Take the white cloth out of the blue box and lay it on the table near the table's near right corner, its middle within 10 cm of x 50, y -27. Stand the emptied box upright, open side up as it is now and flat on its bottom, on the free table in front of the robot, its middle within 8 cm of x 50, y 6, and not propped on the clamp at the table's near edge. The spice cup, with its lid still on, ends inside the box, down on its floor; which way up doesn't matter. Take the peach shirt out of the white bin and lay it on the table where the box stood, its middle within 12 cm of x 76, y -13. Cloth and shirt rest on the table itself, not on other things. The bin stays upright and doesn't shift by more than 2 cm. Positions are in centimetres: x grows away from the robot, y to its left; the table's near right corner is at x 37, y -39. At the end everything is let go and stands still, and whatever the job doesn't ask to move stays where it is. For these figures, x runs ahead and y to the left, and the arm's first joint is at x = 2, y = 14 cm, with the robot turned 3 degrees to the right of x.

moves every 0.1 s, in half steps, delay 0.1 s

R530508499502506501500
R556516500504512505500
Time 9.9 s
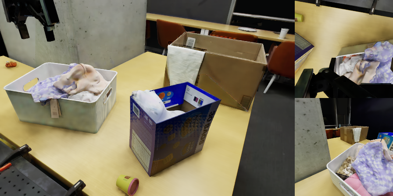C532 R424542383506600494407508537088e377454277

R583524500506518505500
R574522504506514505500
R577524508508514506500
R578524511510514507500
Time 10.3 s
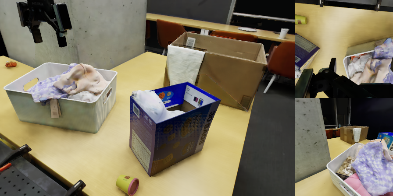C532 R433544381504600495410506544088e379454279

R588522513511516510500
R571516514509512509500
R575516516509512509494
R579516520510514507494
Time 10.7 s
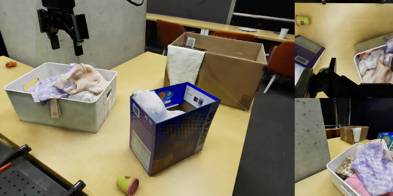C532 R445549380501600498415502552087e383454283

R591520520512516508500
R574514518510512507500
R579516518510512507500
R582518520510514507500
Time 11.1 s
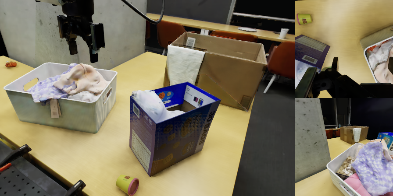C532 R456552380498600501420498559082e387455287

R593520521510516507500
R579516518508510506500
R583518518510512507500
R587518520510514507500
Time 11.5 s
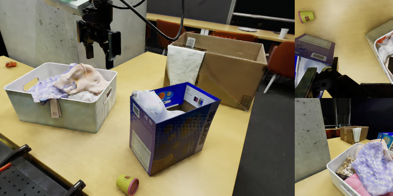C532 R467555380495600504425494565082e393456291

R598520519512516506500
R581516517511512505500
R586518517509512505495
R587518518511512505495
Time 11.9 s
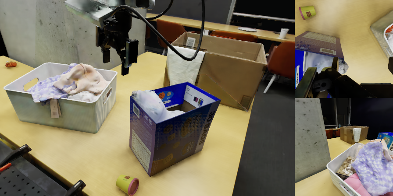C532 R477558380493599507430490571081e398458295

R598520519511514505500
R583516518509512505500
R587518518509512505500
R592518518511514505500
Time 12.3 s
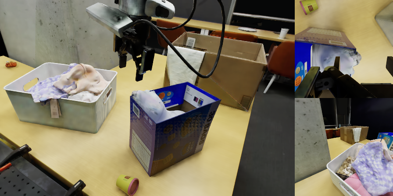C532 R489562380491599511437486576077e405461300

R596518518511514505500
R585516514509512505500
R576514514508510506500
R564512515506508505500
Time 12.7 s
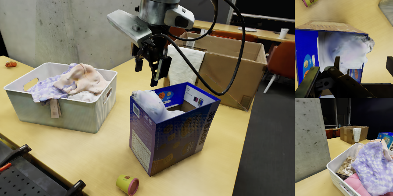C532 R500565380490598515444482581077e412465304

R558508514506506505500
R550504512506504505500
R542502510506504505500
R534500508504502505500
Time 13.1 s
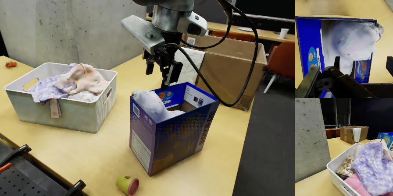C532 R507567381490598518448479583077e416468306

R529498508504502505500
R526498507504502505500
R526498507504502506500
R527498505504502506500
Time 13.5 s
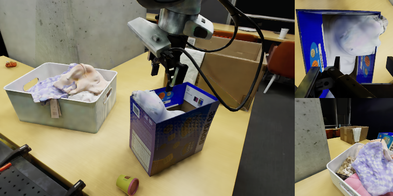C532 R510568381490598519449478584077e418470307

R522496505504500505500
R517496506
R510494507
R508492506
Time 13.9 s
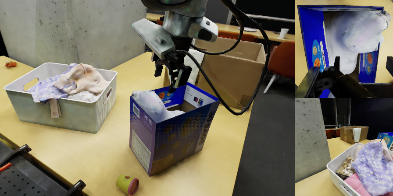C532 R512568381489597520451478584077e420471308

R506492505
R506492505
R505494503
R505498503
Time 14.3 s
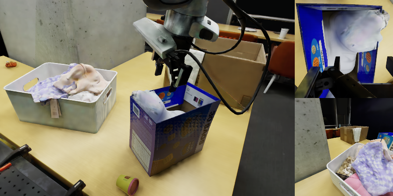C532 R513568382488597521450476583077e421472308

R502500501
hold
hold
hold
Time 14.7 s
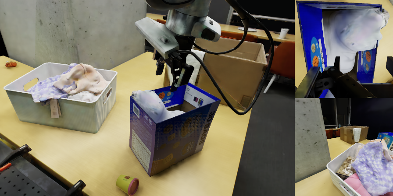C532 R513568382488597521450476583077e421473309

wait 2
R510526507
R519552516
R522556518
R532572525
R541580530
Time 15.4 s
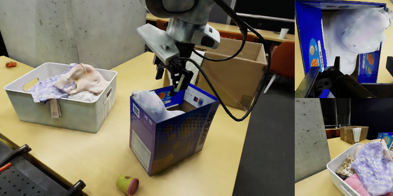C532 R514573383486597520450475583077e424475310

R539566529
R530562529
R519558528
R506544523
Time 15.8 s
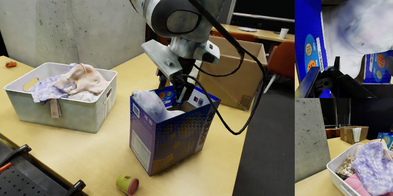C532 R517583385485597519450476583077e428481314

R494534517
R486522509
R482516500
R477520493
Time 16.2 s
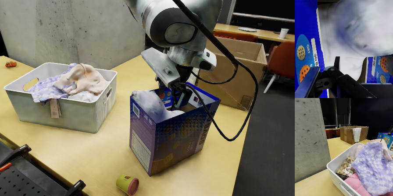C532 R516589387485597520450476583077e429483316

R470524489
R464524486
R460522482
R458514476
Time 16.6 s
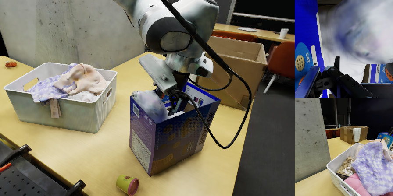C532 R515593386485597520450475583077e429483315

R457506474
R470490462490500488500
R481478454479500480500
R487476460479500480500
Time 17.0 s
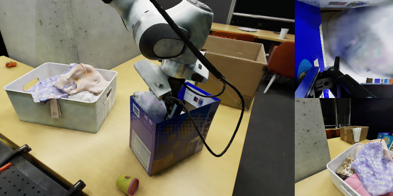C532 R512595382486597518450477583077e427481315

R493478461472502476500
R499484459468504475500
R499490463473504477500
R495500475483504485500
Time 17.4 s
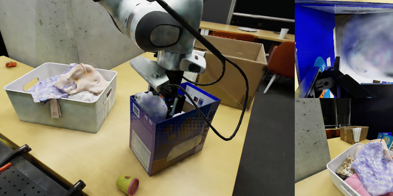C532 R512593378494600505447492585077e424478316

R494508481490504488500
R496508482494504490500
R497512485497504489500
R497514489497504489500
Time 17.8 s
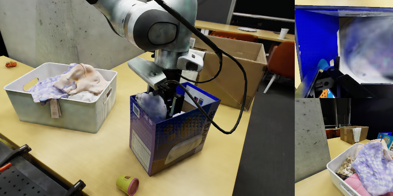C532 R512594376496600501447497585077e423478317

R496518491497502489500
R496520491496502491500
R497518492496502491500
R498516490496502491500
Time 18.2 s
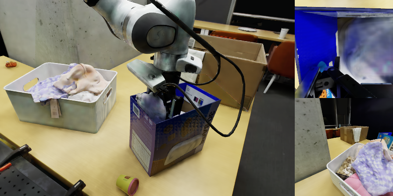C532 R512595376496600501447497585077e422478317

R500512491496504491500
R500510491496504491500
R500510491496504491500
R500510491496502491500
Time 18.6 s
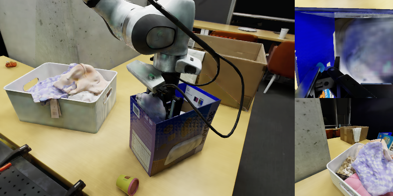C532 R512596376497600501448498585077e422478317

R499508493497502492500
R496502494
R498498495
R498492495
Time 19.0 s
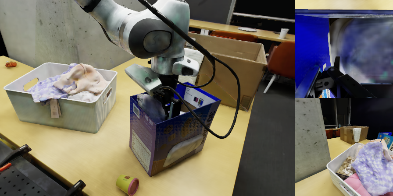C532 R512598375500600499448501586077e422478317

R497490496
R496492498
R497494501
R497496501
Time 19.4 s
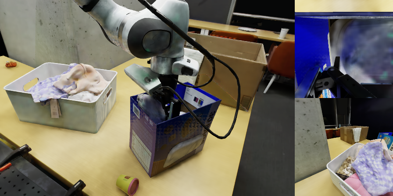C532 R512597375500600500449501586077e422478317

hold
hold
hold
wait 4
R500500504500500500460
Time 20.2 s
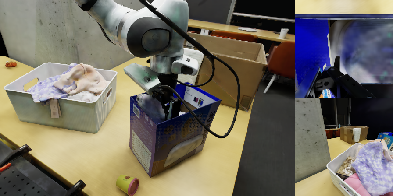C532 R512597375500600500448501586077e421477317

R499500506500500500460
R498500508500500500460
R495502509499500502460
R502472510499502502460
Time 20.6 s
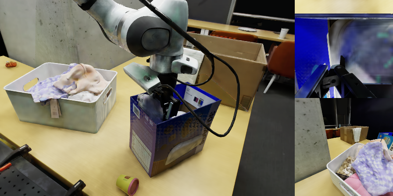C532 R511596375501600500448501586061e421477317

R505440512497504501460
R501398521488504494460
R497366528475502487490
R492346529474502489490
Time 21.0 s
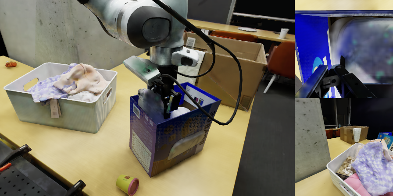C532 R512587377504600495449506586061e418475316

R489342526478502491490
R497344514487502495490
R504346500492502498490
R508348493493504501490
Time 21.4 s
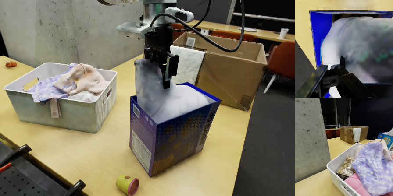C532 R510566381509599488449515585061e413471315

R508348493495502502490
R506348496
R504348500
R510380476496494503490
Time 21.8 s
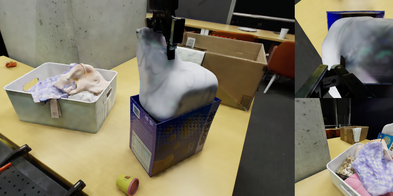C532 R510543380510599487451516586061e411469312

R515412449496490503490
R517444437495486504490
R519474420495484504490
R516494412497482505490
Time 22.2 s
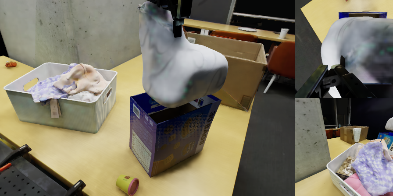C532 R512530374511598487450517585061e410467309

R511508404497480505490
R504510430500482504490
R504510430501482503490
R505510428502480501490
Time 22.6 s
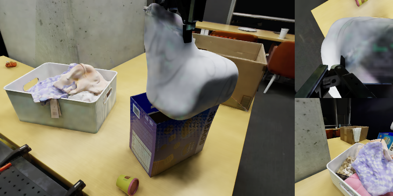C532 R515530360510598485444518581061e409464303

R509512417502478501490
R506508436504482502490
R508508432504482502490
R511508427503480499490
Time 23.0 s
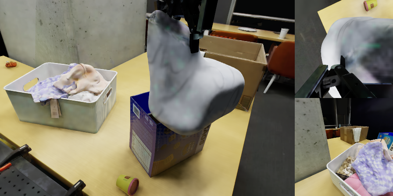C532 R516532350510598485440518578061e407461298

R513510417503478499490
R508506437503482499490
R509512435503482499490
R511516431503480499490
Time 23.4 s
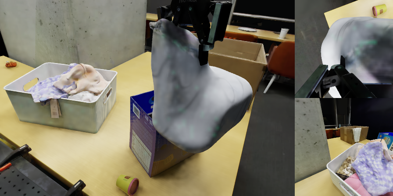C532 R518534339511599486435517574061e404459293

R513522421503478499490
R513540421503480499490
R511556429503482499490
R510566440501482498490
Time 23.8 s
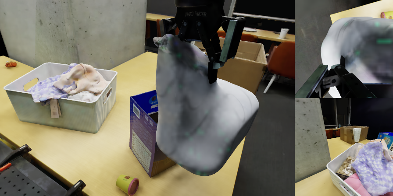C532 R520538328511599488430517570061e403458289

R508578459501486498490
R506584476501488498490
R505588487501492498490
R508592493501492498490
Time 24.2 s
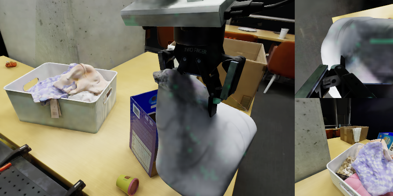C532 R520552321512599488427516567061e403458288

R513594496501494498490
R518598496
R519570498
R519570498
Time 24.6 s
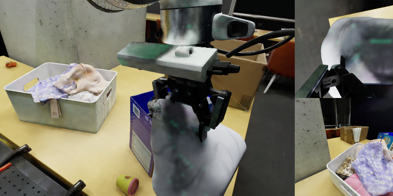C532 R519565321512599488427517566061e405459290

R520574501
R519586503
R519568503
R518572505
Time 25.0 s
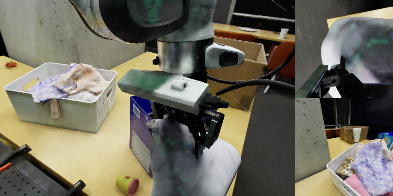C532 R519577320513598487426518565061e409461293

R520570506
R519570507
R517566506
R517550506
